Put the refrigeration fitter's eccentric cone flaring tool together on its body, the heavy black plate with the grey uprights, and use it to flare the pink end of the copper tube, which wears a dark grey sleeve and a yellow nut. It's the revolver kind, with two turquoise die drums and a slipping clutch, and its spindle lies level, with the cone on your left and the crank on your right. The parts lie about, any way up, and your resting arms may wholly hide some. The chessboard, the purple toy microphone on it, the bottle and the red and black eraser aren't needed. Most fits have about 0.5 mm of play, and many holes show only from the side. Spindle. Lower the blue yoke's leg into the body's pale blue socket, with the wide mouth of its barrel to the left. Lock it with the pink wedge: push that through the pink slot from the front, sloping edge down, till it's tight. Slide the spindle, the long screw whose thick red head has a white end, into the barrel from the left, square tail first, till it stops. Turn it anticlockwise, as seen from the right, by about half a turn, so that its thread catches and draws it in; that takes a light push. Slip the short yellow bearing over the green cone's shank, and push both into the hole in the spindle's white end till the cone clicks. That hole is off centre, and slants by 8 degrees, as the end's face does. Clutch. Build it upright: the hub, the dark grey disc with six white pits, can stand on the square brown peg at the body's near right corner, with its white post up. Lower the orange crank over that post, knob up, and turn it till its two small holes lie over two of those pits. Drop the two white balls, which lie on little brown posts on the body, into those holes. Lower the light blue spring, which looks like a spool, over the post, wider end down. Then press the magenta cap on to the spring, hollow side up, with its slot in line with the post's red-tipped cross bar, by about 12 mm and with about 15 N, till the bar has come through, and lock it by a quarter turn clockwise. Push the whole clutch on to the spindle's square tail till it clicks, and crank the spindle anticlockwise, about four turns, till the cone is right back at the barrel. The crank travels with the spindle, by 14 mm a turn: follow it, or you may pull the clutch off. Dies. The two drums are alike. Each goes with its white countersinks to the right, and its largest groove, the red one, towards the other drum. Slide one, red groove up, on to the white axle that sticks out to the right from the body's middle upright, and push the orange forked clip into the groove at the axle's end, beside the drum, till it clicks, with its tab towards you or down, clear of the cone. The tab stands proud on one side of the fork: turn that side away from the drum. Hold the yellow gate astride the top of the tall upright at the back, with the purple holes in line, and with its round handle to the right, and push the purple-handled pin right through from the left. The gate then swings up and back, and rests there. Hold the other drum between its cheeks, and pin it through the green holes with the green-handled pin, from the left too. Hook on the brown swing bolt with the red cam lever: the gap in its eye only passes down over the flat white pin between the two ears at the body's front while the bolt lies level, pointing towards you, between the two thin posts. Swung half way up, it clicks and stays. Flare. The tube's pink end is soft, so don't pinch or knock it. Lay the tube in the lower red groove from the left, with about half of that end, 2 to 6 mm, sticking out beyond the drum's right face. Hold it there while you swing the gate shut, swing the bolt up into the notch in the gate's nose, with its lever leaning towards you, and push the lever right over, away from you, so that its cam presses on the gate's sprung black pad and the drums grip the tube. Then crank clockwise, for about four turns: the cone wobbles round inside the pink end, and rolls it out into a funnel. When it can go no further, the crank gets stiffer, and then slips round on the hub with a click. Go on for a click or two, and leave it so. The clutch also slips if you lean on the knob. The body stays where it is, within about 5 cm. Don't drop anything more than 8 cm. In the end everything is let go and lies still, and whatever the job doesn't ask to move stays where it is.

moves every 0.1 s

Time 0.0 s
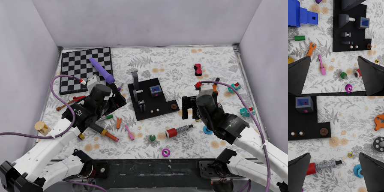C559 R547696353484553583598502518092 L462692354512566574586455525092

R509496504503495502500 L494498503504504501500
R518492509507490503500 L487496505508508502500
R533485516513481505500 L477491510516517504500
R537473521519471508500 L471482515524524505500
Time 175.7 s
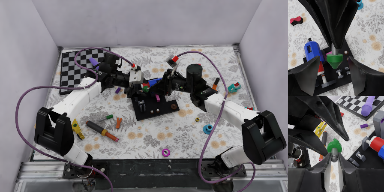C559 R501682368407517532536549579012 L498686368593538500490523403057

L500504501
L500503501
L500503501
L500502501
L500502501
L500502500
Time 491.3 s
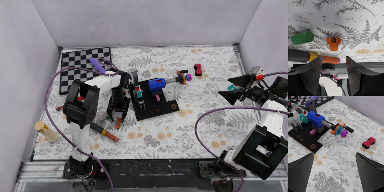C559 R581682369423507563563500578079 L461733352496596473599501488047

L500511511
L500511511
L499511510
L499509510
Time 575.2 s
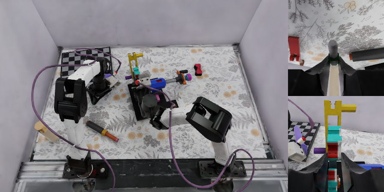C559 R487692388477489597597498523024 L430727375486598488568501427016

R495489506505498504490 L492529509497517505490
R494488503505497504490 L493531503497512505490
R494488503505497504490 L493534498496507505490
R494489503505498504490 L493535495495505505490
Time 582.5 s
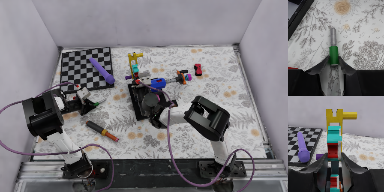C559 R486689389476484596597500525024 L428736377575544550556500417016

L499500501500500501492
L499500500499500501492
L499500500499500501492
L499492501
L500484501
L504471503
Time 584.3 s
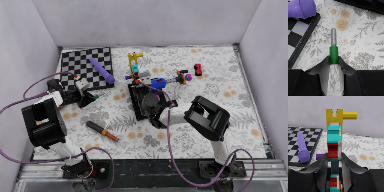C559 R486689389476484596597500525024 L430722379574545550556500417016

hold
hold
hold
L507494505500503499490
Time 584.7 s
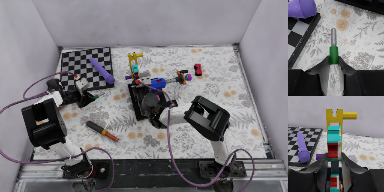C559 R486689389476484596597500525024 L430721379574545550556499417016

L513488510499505499490
L524477518498509499490
L533471522495511499490
L539470524492513498490
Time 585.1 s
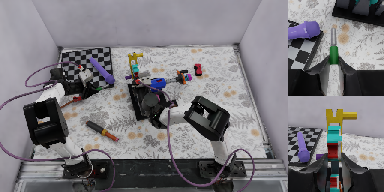C559 R486689389476484596597500525024 L436712385577544546549504413016

L541474523488514498490
L541478521486514497490
L540479519485514498490
L537483515485512498490
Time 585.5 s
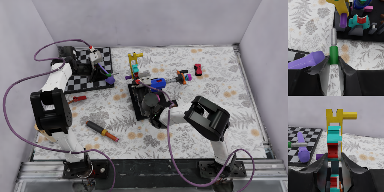C559 R486689389476484596597500525024 L449698397583545532535501406016

L533485513486512499490
L524494506487509499490
L517501502488507499490
L508510496489504499490
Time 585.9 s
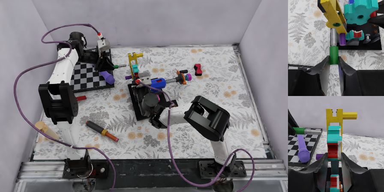C559 R486689389476484596597500525024 L459689403586547520525494403016

L503514495492503499490
L501515496494502499490
L501515499496502499490
L501514501497502499490
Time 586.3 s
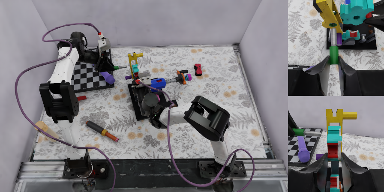C559 R486689389476484596597500525024 L459689401586547517524490403016

L501514502497502499490
L501512502
L501507501
hold
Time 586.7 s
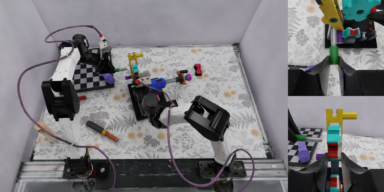C559 R486689389476484596597500525024 L459694401587548514523487404016

L501496500
L501495500
L501496500
L501496500
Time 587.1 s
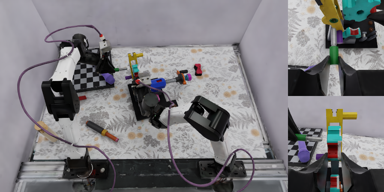C559 R486689389476484596597500525024 L459693402587548514523488403016

L501497499
L501497499
L501498499
L501498499
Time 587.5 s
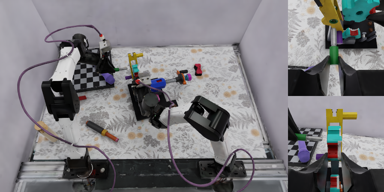C559 R486689389476484596597500525024 L459693402587547514523488403016

hold
hold
hold
R499502502 L500500500501498497490
R499503505500499500490 L500501501501497495490
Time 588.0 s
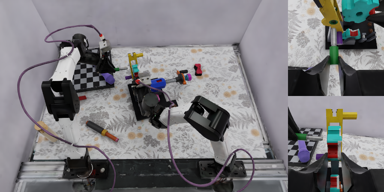C559 R486689389476484596597500525024 L459693402587547514522488403016

R499503505 L500501501501497495490
R498502506 L501498501501497494490
R497500507 L502494501503497493490
R496500507 L501493500502498494490
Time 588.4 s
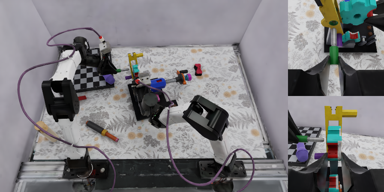C559 R486691391476485596597499524024 L461695401590541515523485404016

R496500507 L499493500502498496490
R496501508 L498492501503498498490
R496500509 L497493501502498499490
R496500508 L496495499
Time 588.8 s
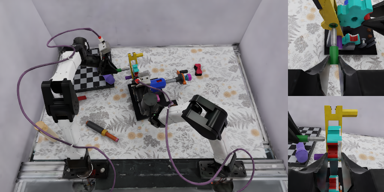C559 R486691391477485596597499524024 L462695402591539516523486404016

R496500508 L496495499
R496500508 L498497499
R496500508
R496500508 L501502499
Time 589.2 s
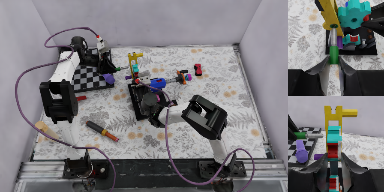C559 R486691391477484596597500524024 L461693402591538518524487404016

R496500508 L501503499
R496500508 L501502499
R496500508
R496500508
R496500508
R496500508
R496500508
R496500508
R496499505
R496498502499497500490
R496498501499496500490
R496498500499497500490
R496498499499497500490
R496498499499497500490
R495498499499497500490
R495498500499497500490
R495498500499497500490
R495498501499497500490
R495499502499497500490
R496499504499497500490
R496499505
R496499505
R496499504
R496499504
R496499505
R496499505
R496499504
R496499504
R496499505
R496499505
R496499505
R496499505
R496499504
R496499504
R496498502499497500490
R496497499499497500490
R496497498499497500490
R496497497499497500490
R497496496499497500490
R497496496499497500490
R497496496499497500490
R497496496499497500490
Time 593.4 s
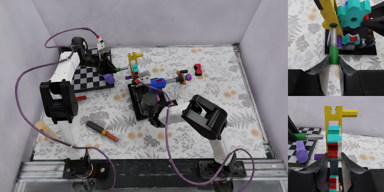C559 R486691391477484596597500524024 L461693402591539517524486404017

R498496497499497500490
R498497498
R499496498
R501496499
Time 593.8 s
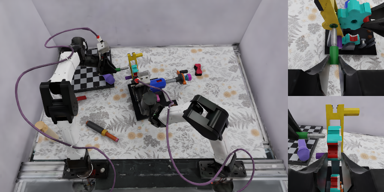C559 R485691391474486596597499526024 L461693402591539517524486404017

R501496499
R501496499
R501496499
R501496499
R501497499
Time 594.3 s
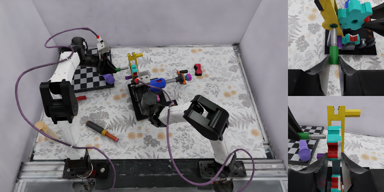C559 R484690391473486595596500527024 L461693402591539517524486404017

R502498500
R503500500
R503500500
R503500500
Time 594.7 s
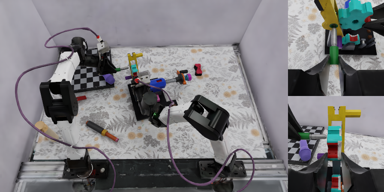C559 R484691391473486595596500527024 L461693402591539518524487404017

R503499501
R502499501
R502499501
R502500501
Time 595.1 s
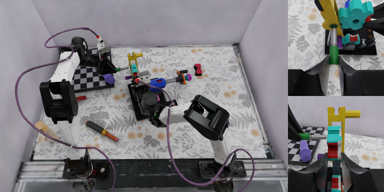C559 R484690391473485595596500527024 L461693402591539518524487404017

R502500501
R502501501
hold
R499501499501504498490
R497501498502507495490
R495501498503509494490
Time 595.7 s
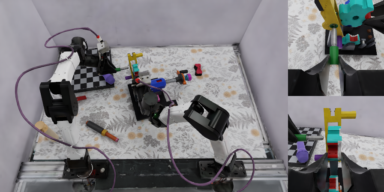C559 R486689391478485596597499522024 L461693402591539518524487404017

R493502500502510494490
R490505501501506495490
R491509503500504496490
R493512504499502496490
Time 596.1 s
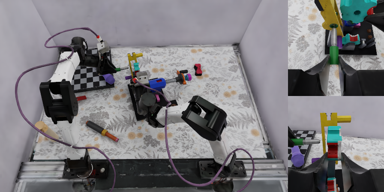C559 R487687391484483597599497516024 L461693402591539518524487404017

R492512505499501497490
R491511505499500497490
R490511505500500497490
R487511503500499497490
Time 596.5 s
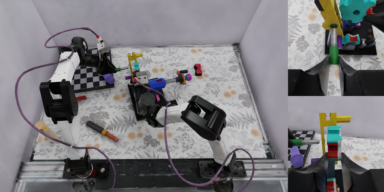C559 R487688391485483597599497515024 L461693402591539518524487404017

R484512501499499496490
R484511500499499496490
R484510500499499497490
R484512499499499496490
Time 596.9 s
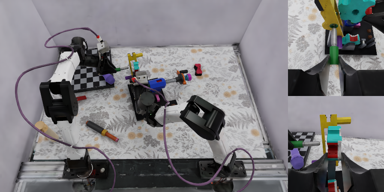C559 R486687392486482597599498514024 L461693402591539518524487404017

R483514498499498496490
R486514501498498496490
R489513503499497497490
R490512503499497497490
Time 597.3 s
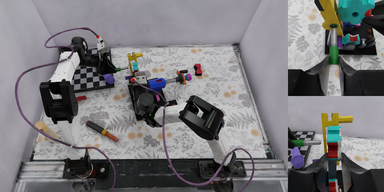C559 R485688392486482597599497514024 L461693402591539518524487404017

R490512503499497497490
R488512502499496497490
R488512501499496497490
R488512501499496497490
R489511501499497497490
R491508501499498498490
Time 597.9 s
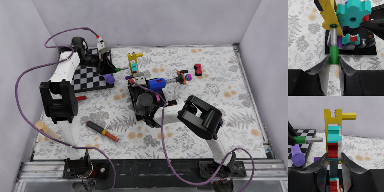C559 R484690392484483597599496516024 L461693402591539518524487404017

R494503501
R496503501
R498503500
R498503500
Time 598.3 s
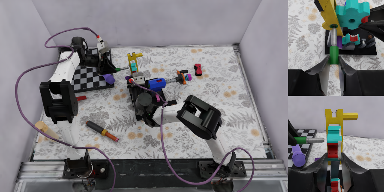C559 R483690392484483597599495516024 L461693402591539518524487404017

R499502500
R499502500
R499502500
R499502500
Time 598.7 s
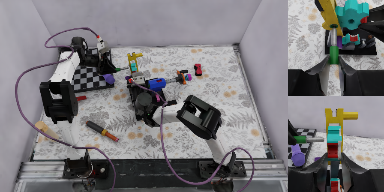C559 R483690392484484597599495516024 L461693402591539518524487404017

hold
hold
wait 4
R501499500500496501490
R501500501500494502490
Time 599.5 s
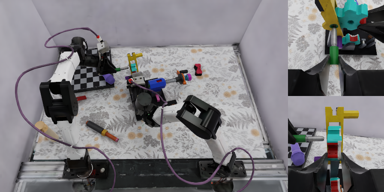C559 R483691393483484597599494516024 L461693402591539518524487404017

R502501503500490502490
R501502502500487503490
R499503506500488502490
R497503508500491502490
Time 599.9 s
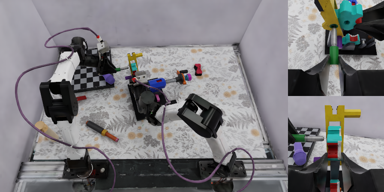C559 R483692395476484596597497523024 L461693402591539518524487404017

R496502508500494501490
R496503508500497500490
R497503507
R495502507
